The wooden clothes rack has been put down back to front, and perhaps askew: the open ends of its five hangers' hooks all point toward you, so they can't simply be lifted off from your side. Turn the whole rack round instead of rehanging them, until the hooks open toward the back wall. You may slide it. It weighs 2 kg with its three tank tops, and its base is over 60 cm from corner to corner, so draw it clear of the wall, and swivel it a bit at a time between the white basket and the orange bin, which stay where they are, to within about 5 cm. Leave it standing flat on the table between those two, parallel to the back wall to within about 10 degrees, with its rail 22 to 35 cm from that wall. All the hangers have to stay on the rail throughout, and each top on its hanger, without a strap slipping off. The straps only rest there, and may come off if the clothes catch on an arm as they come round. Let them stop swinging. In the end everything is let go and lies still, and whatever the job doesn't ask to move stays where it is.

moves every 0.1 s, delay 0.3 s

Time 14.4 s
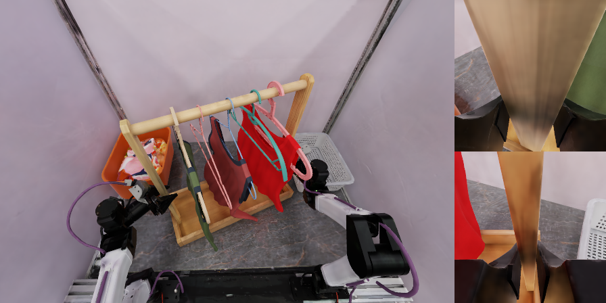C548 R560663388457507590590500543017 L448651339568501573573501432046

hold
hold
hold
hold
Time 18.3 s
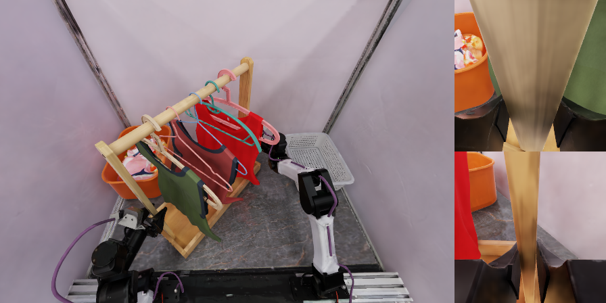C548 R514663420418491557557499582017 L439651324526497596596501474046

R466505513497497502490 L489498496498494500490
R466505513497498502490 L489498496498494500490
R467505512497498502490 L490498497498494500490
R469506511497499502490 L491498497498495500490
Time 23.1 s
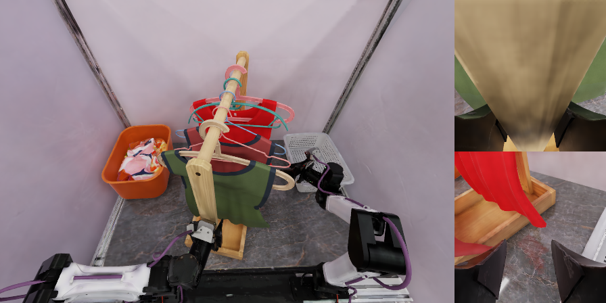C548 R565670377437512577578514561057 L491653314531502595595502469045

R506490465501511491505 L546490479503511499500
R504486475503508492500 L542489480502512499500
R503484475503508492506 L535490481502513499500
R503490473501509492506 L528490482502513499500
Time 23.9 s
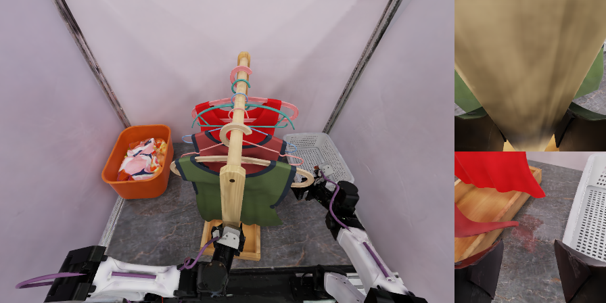C548 R571665356457521588590505543066 L506654311529501596596501471045

R489498463499506494505 L509489485503512499524
R484493460503504494506 L502489489503509499500
R482491460505503494506 L496490490503508500500
R483496466504502495505 L495491490502508500500
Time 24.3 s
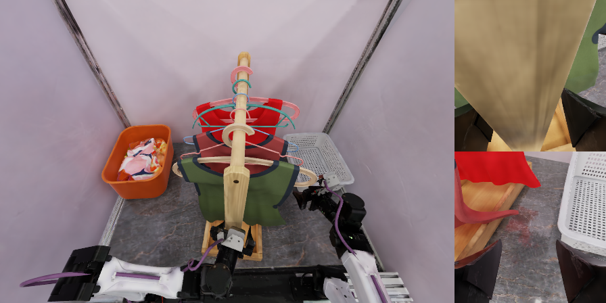C548 R572663345467523591594501534070 L509654309532502595595501468077

R479499470504499497506 L493490483503510500500
R477496473506498499506 L493491475503512502500
R477492478508497500505 L494493473503513503500
R474485481509496503500 L491492471503513504500
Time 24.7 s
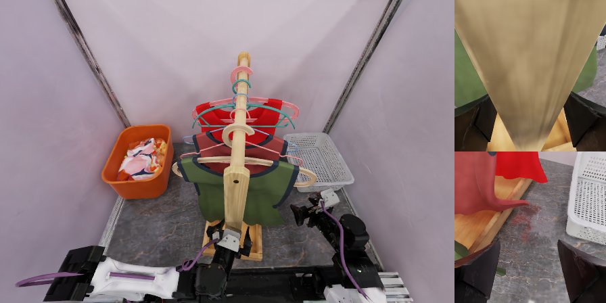C548 R566660330467520592594494535075 L507652309533501594594499467077

R474481484510496506500 L487493470503513504500
R474477485511496509500 L485496468504514505500
R471472485511496512500 L480496474504512505500
R471466487510497515500 L477497481504509505500
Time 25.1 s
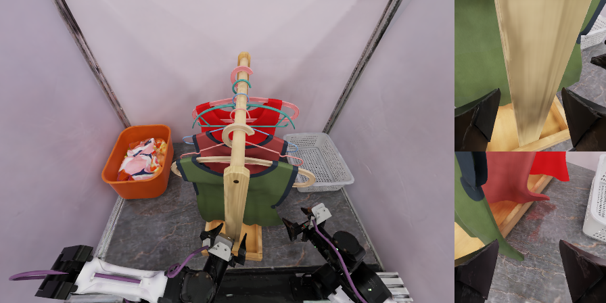C548 R556662321457518588589490545078 L504650302542500591591496458077

R468460487509497518500 L474498484504507506500
R477464493507500517500 L481500488504506507500
R474465492505501517500 L479502495505503508495
R471464490503502517500 L476504502505500508495
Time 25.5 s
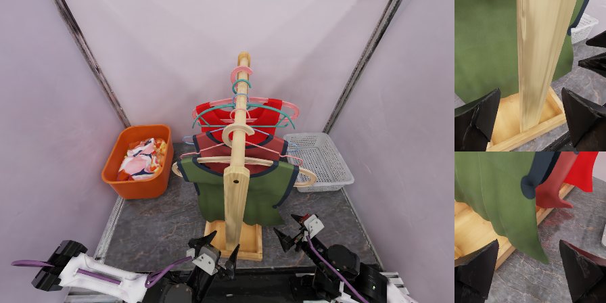C548 R546661313445513582582489557078 L498647295550499587587494450077

R461461483502499517500 L471505504505499507500
R468464485501499516500 L477503503504500507500
R470461487500503518500 L477503506504498507500
R469456486499505519500 L476505511504496508500
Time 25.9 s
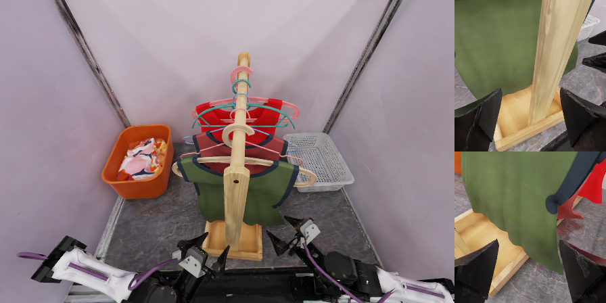C548 R538657309441508581580490559078 L491647295549499587587494451073

R459454481498503519500 L473506515504494508500
R465458483498502518500 L479506512504496508500
R469462485498504518500 L479506514504494508500
R472465485498505518500 L480506513504495508500
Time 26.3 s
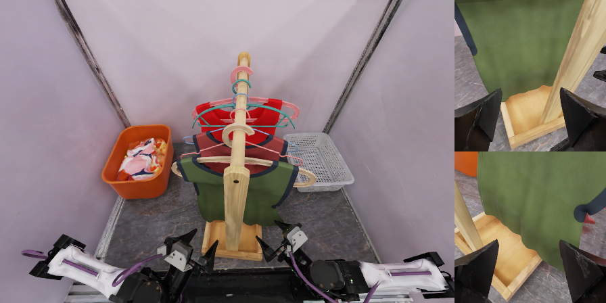C548 R528656305441507581580488559078 L482646298544499590590492456073

R469467483497504517500 L481508513504494510500
R469470482497502515500 L482506512503496508500
R477473486497502515500 L489504508503498508500
R482473487497501516500 L491505506503499508500
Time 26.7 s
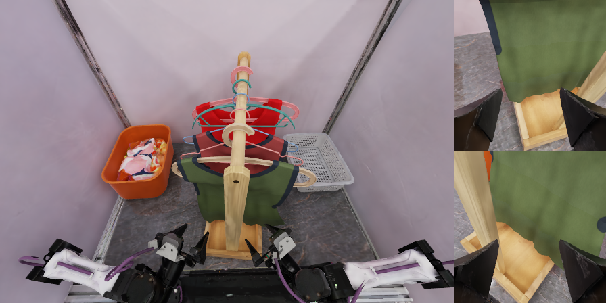C548 R520653302444506583582489556078 L474646303534499594594492466073

R485472487497501516500 L494504504503500507500
R484473487497500515500 L495504504502500507500
R484475486497500514500 L495504504502500507500
R484477487497499513500 L496503504502500507500
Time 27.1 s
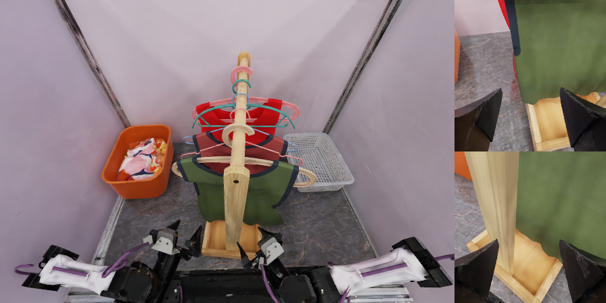C548 R515654300447506584584488554078 L469647307527499596596493473073

R484477486497499513500 L496501503502501505500
R484477487497499513500 L497500503502501504500
R486477487497499513500 L500500501502502504500
R488477488497498513500 L503501500502504504500
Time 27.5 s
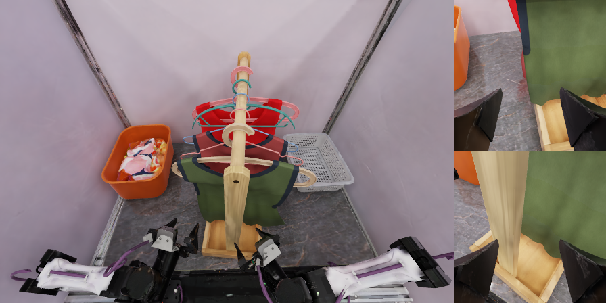C548 R513654300448506585585488552078 L466648309522499598598497478073

R490477488497498513500 L504502498502505505500
R490477488497498513500 L505501498502505505500
R490477488497498513500 L506502498502505505500
R490477488497498513500 L506502498502505505500
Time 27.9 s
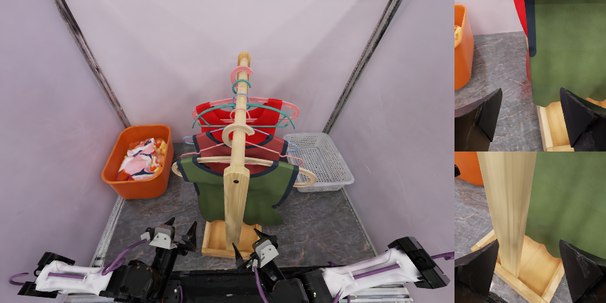C548 R511654299449506586585488551078 L464648310519499598598496481073

R491480490498498512500 L506501498501505504500
R494487494498499508500 L505499498501504503500
R497494498499500504500 L503498498501503501500
R499498499 L501498499
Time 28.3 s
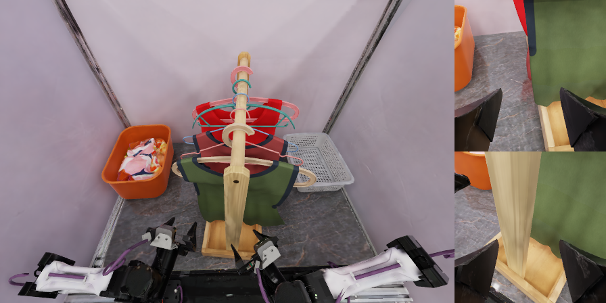C548 R510650297447504585585494553078 L464649310520499598598498480073

L501498499
hold
hold
hold
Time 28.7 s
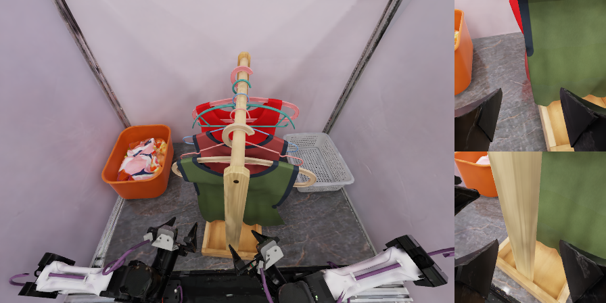C548 R509647296447502585585500553078 L465648310523499597597500477073

hold
hold
hold
hold
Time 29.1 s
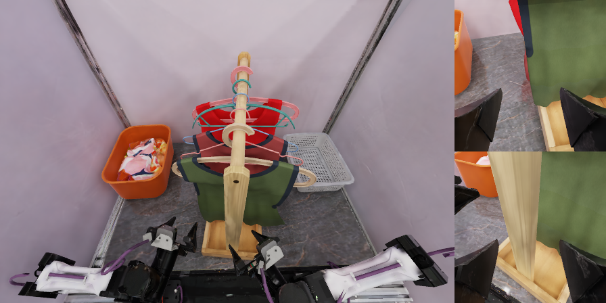C548 R509647296447502585585500553078 L465648310523498597597500477073

hold
R493503505501505499500 L499500502
R486505511501510499500 L499500503500500501500
R480504521501516499500 L498499507500501502500
R479501530501520500500 L496498510500502504500
R488495535501519503500 L493497514499503504500
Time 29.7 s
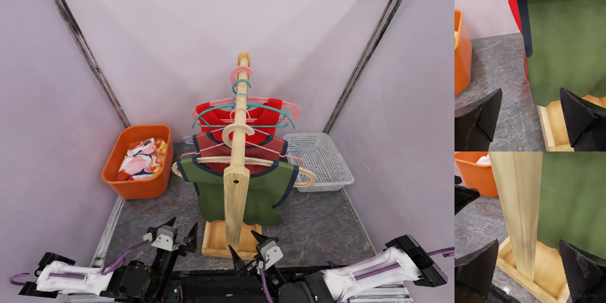C548 R508648296448502585585500552078 L465648310523498597597500477073

R495488535501517506500 L491494514499505503500
R500487528501512506490 L489492512498507502500
R501489521500509504490 L489492511497508502500
R502492513500506502460 L488493507496510502500
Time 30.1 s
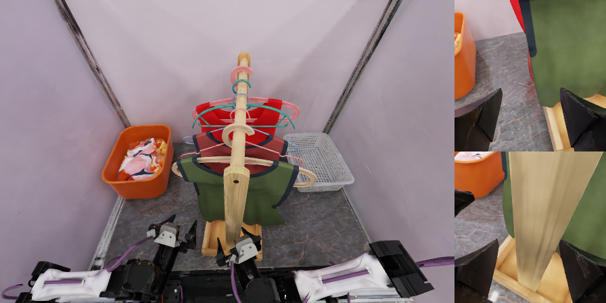C548 R500652303462503592592495538078 L464650313523499597597505477073

R503493509500504502460 L487493505496510502500
R503497507500503500460 L488494500496511501500
R501498506501501499460 L490493497496512500500
R504498506501501499460 L493492496496512500500
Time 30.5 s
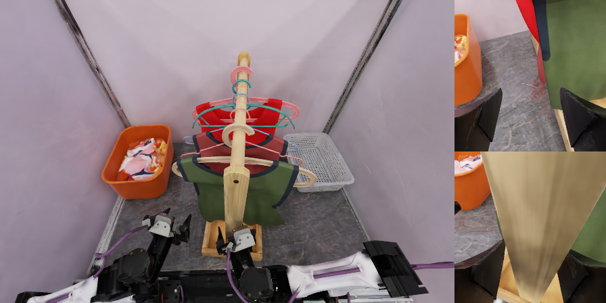C548 R500650308470501595595499530054 L458649318525502597596509475073

R507498507501500499460 L495490495497512500500
R517498509501497499490 L500489497498512500495
R527498511501494499490 L505487499499512500495
R541498513501491498490 L508485505500511500495
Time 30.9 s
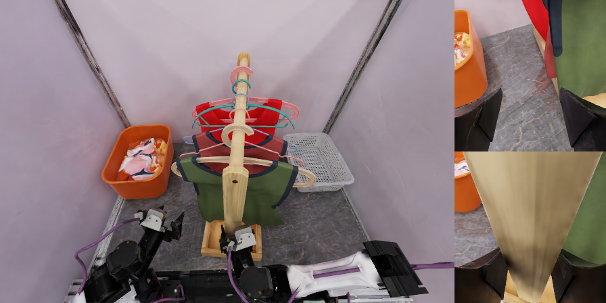C548 R500650308471501596596500529047 L452649320528508596595510471073

R549498515501490497490 L511484511500511500500
R540498513501493497490 L510484510501509500500
R539498512501492497490 L510479516503508499500
R539497511501491497490 L510472522506508497500
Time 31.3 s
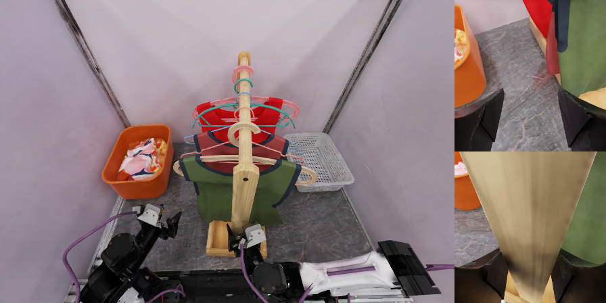C548 R506650310463501593593501537046 L451651321533513594593510466068

R536497510502492498490 L506468523508505497500
R539498508502491498490 L505468530508505496495
R539497508502490498490 L507467533508507496495
R534497507502491498490 L504464531510506496500
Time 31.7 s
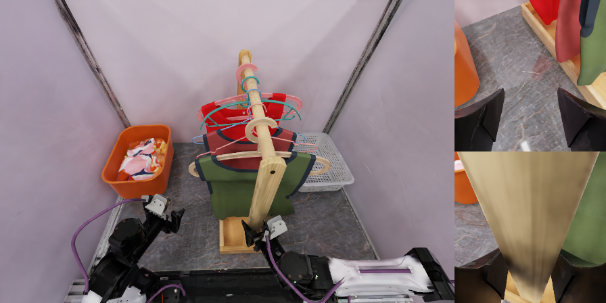C548 R518650313454502589589501546046 L453654327537522590591509461067

R533497505502490498490 L504464536510507496500
R529496504503491499490 L506464538511508496500
R524495504503492500490 L504463536512507496500
R521495503503492500490 L505461540513508496500
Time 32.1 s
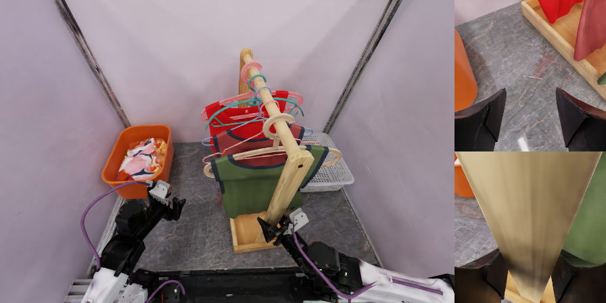C548 R531650316446504584584502554046 L453656336540527588590505458063

R518495502503492500490 L505465543513509496500
R515494501503493501490 L504463541513509496500
R514494500503493501490 L504463544514509496494
R513495499503493501490 L505464545514510496494
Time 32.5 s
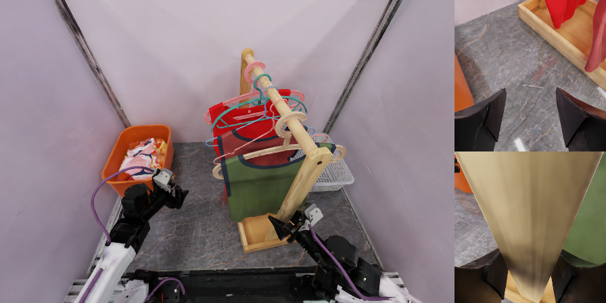C548 R539650318441504581581502559046 L454657347545528585588501452063

R512494499502493501490 L505465544514510496500
R512495499502493500490 L505468546513510496500
R513495499502493500490 L506469546514510496500
R512495499502493501490 L506469544514510496500
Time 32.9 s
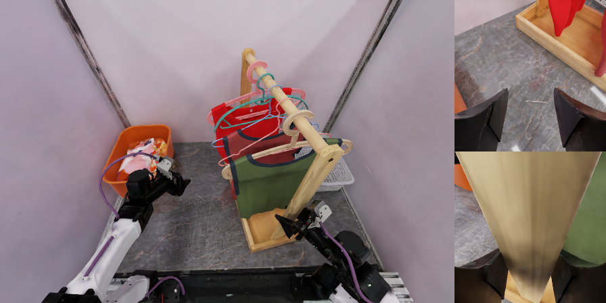C548 R545650319437503578578502563046 L455657360553526581584498446057

R516494500502496501508 L507472545514510495500
R520494501502499501500 L508473545513510495500
R521494503 L508472543513509495500
R525494504503505500500 L510473543512509494494
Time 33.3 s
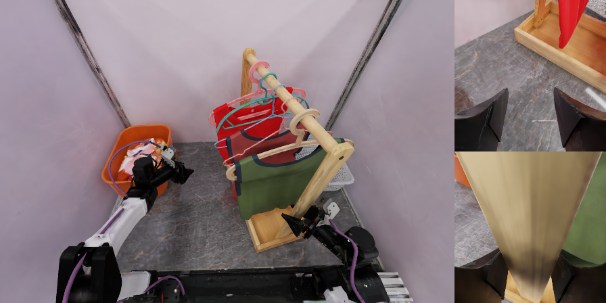C548 R550650320434503575575502566046 L457658373561522576579496438057

R525495505502508500500 L512474543511509494494
R525495505502511500500 L512474540511508494500
R527496506502514500500 L516477539510508493500
R530496506502516500500 L521479537510509493500
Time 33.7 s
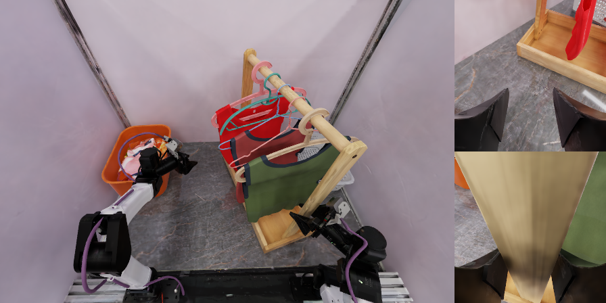C548 R558649320437502578578502563047 L460660386568517571573496432054

R530497506502517499500 L523478535510508493500
R530498507501517499500 L528479534510509493500
R530498507501516499500 L531479531509509493500
R530498506501515499500 L530477530509508494500
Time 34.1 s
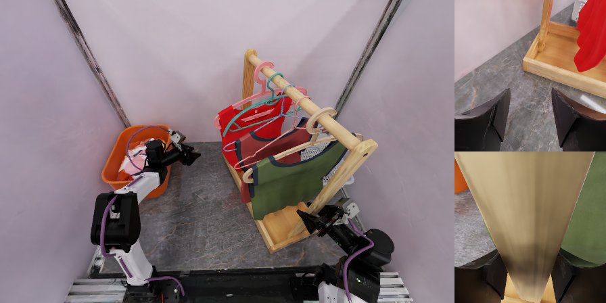C548 R565649322446502584584502554047 L464662399573511567568495427052

R528499506501514499500 L532479528509507494500
R523499505501510499500 L535481525509507493500
R518499505501508499500 L535481524508507493500
R514499504501507499500 L538483522508507493500
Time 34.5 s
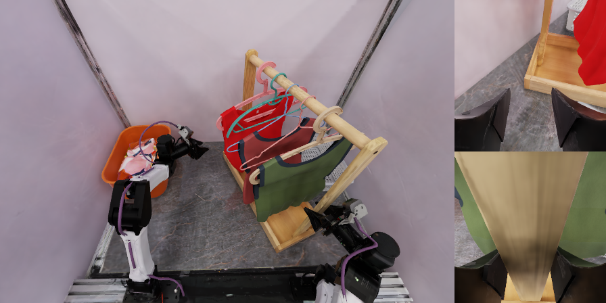C548 R572649323457501590590502543046 L473663409579506561562495421052

R511500503501506499500 L536482519507506493500
R508500502501506499500 L533480516508505494500
R508500502501506499500 L522479510507503495500
R507500501501506499500 L517478508506502495500
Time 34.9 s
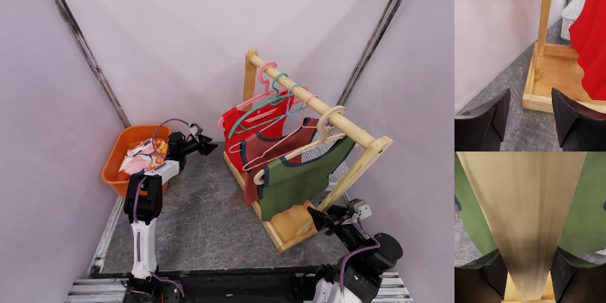C548 R574648323460501592592502540046 L484666416583500556556495417052

R506500501501505499500 L514478508506501495500
R504500501501505499500 L515477509506501495500
R504500500501505499500 L513480509506501495500
R503500500501505499500 L513481506505501496500
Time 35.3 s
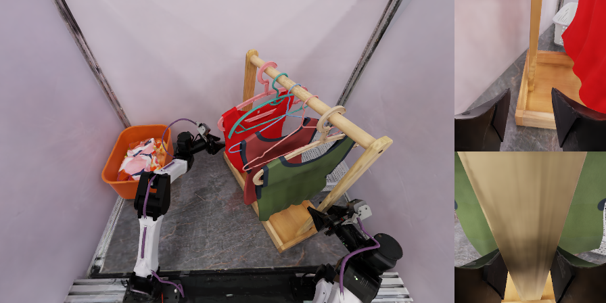C548 R574648323461501592592502539046 L493667419586497551551496414052

R504500500500504499500 L510480506505500496500
R503500500500503499500 L508478506505500496500
R503500501500503499500 L507477506505500496500
R502500500 L507478507505499496500
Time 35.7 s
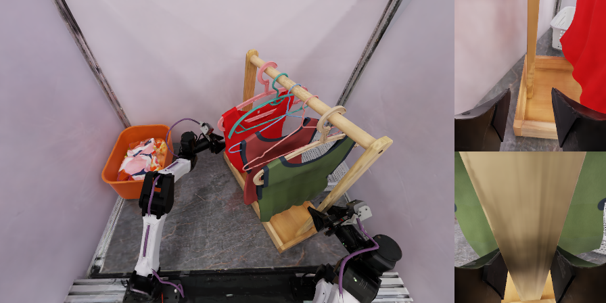C548 R574648323463501593593502537046 L497668420587495549549496413052

R503500500 L507480506505499496500
R503500500 L505480505504499496500
R502500500 L502479506504499497500
L499478506504498497500
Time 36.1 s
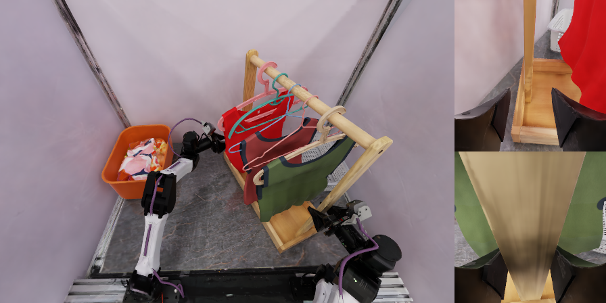C548 R574648323463501593593502537046 L500667420587493548548496412052

L498477506505498497500
L498479505504498497500
L498479505504498497500
L498481505504498497500
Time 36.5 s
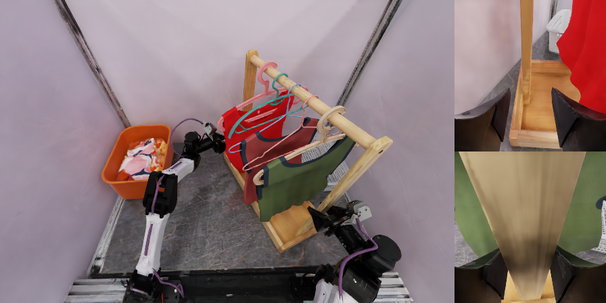C548 R574648323464501593593502536047 L501668420588493547547497412052

L498486504503498498500
L498492502
L499497501
hold
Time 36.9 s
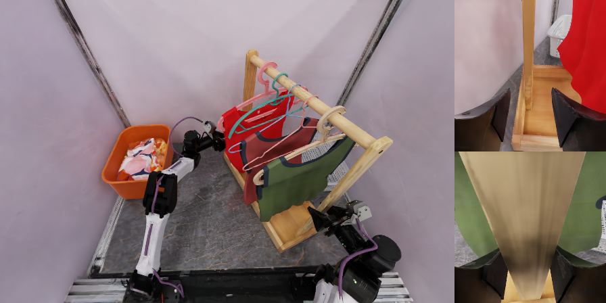C548 R574648323464501593593502536047 L501664421587490548548498412052

hold
hold
hold
hold
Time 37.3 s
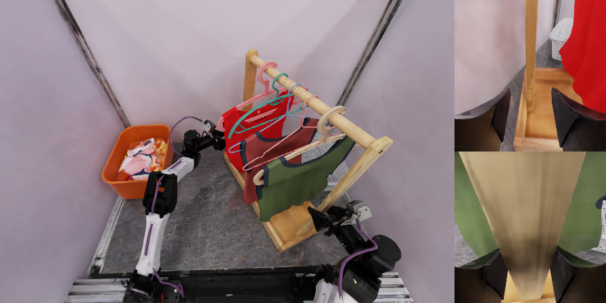C548 R574648323464501593593502536047 L501663422587489549549498413052

R503500497501503499490 L510498502500498500500
R505500494501505499490 L521498504500496500500
R507500491501507499490 L534497507500494500500
R509500491500507499490 L545502508499494501500
R510500491500508499490 L547513510497494502500
R511500491500508499490 L543523514495494503500
R509500494500507499490 L533528517494495504500
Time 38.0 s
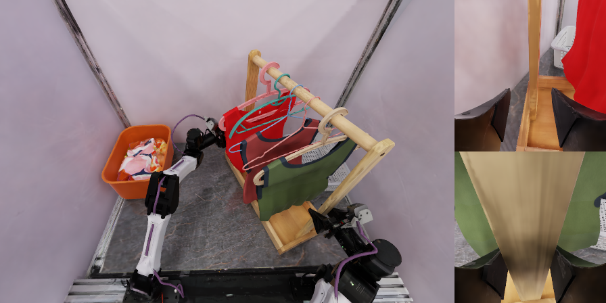C548 R575648321467501595595502533047 L507657423585485551551500414052

R508500498500505499490 L526527518494496504500
R507500501501504499490 L516525515494496505493
R506500501501503499490 L509523512495497505493
R506500501501503499490 L505522508495498505486
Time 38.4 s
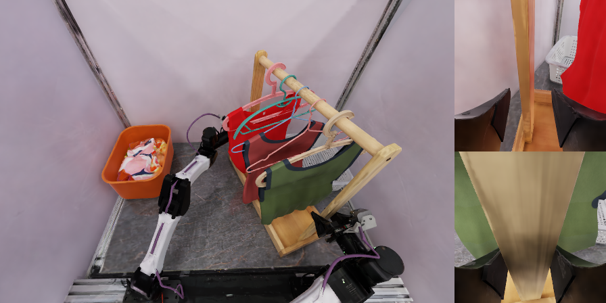C548 R576648318472501596596502528047 L523656425584483552553500415052

R507500502501503499490 L502519506496499504486
R507500502501503499490 L501520504496499504486
R507500502501503499490 L501520503497499504486
R506500502 L501519502497499504486
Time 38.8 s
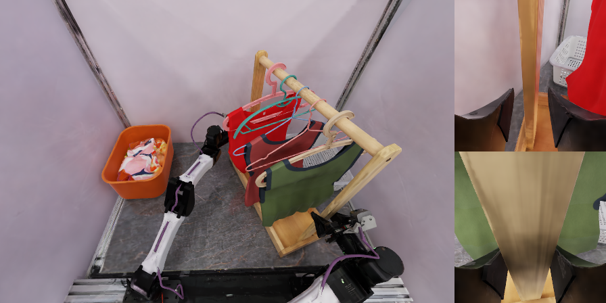C548 R576648318473501596596502527047 L525657428582484554555499416039

R506500502 L501518502498500504486
R505500505500500499490 L490517499498503503488
R504500507500497499490 L478514496498506503490
R504500508500496499490 L475511494499508502492
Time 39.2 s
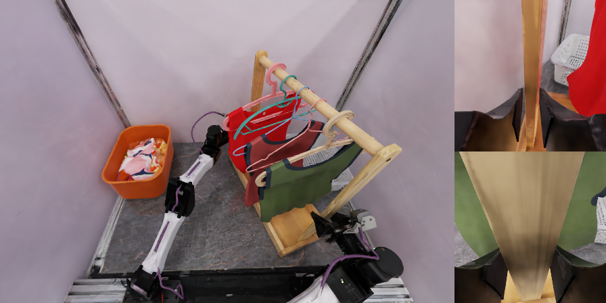C548 R576648318473501596596502527047 L525658429582486555556499417019

R503500508500496499490 L472494493501509500495
R500500506500495499490 L472464494507505497500
R498500505500494499490 L477454491510503496500
R497500505500494499490 L481454487509501496500
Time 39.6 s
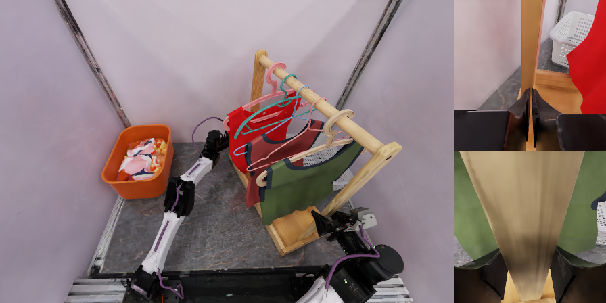C548 R577648319472501596596502528047 L523673428585496553553493415001

R494500504500492499490 L483452486510500496500
R493500504500492499490 L480454488510499496500
R492500504500491499490 L476456491509498496500
R490500504500490499490 L471459492509496496500
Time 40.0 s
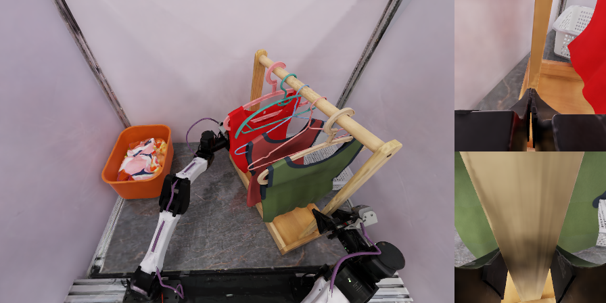C548 R578648321471500596596502529047 L517674427585497552552493415000

R489500505500488499490 L468461492508495496500
R486500505500486499490 L465461489508494497500
R484500504500485499490 L464459489509494497500
R481500504500483499490 L461458487510492497500
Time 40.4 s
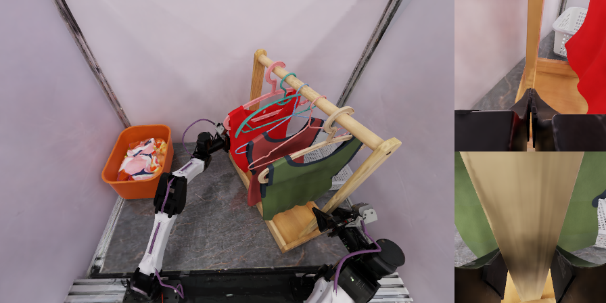C548 R578648322470500595595502530047 L512672424584496554554493416000

R477500503500481499490 L457458486511491496500
R474500504500479499490 L453460483510490498500
R471500503500477499490 L450461482509489499500
R470500501500477499490 L457461485509491499500
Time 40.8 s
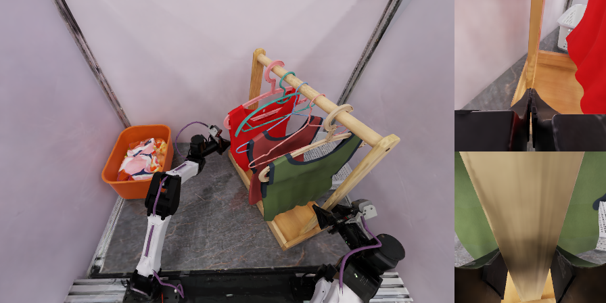C548 R579648325468500595595502532047 L503672421581497559558493419000

R467501499500475499490 L457462484509490499500
R464501498500473499490 L457465482509490500500
R462501498500472499490 L458472479507490501500
R460501497500471499490 L455471478507490501500
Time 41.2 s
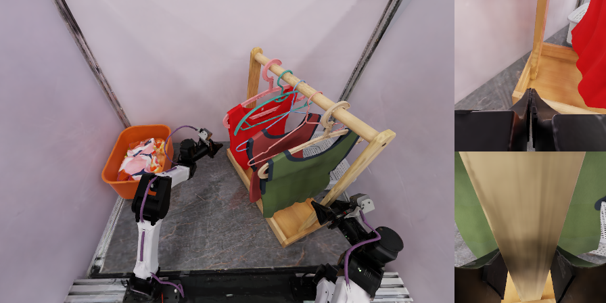C548 R579648328464501593593502536046 L491670416575498566566493425000

R458501496500469499490 L454470478507489501500
R457501495500469499490 L456472477506490501500
R455501494500467499509 L456473476506489502500
R453501494500466499500 L456474474506489502500
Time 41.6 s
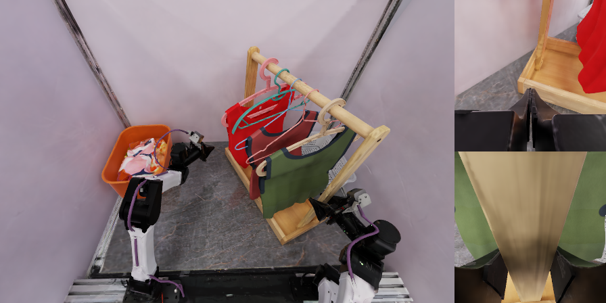C548 R577648332459500591591502541046 L480669410569500573572494431000

R454501492499466499500 L459478474505489502500
R456500493499467500500 L458479473504489502500
R458498493499467500500 L458481472503488502500
R460496494499468500500 L460484472502488502500
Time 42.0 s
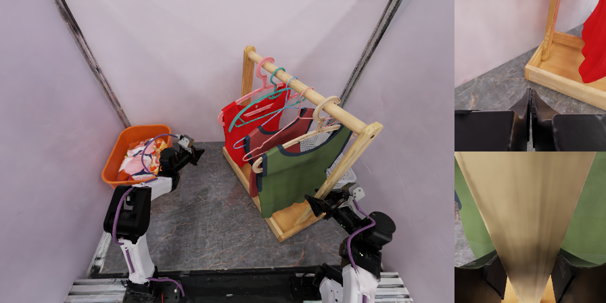C548 R574649335449500586586501551046 L469667403561502579579495439000

R462494498500469500500 L460487470501487503500
R464494501500469500500 L460490469499486503500
R466494502499470501500 L463494470498487503500
R469495510499471501500 L462496469497485502500
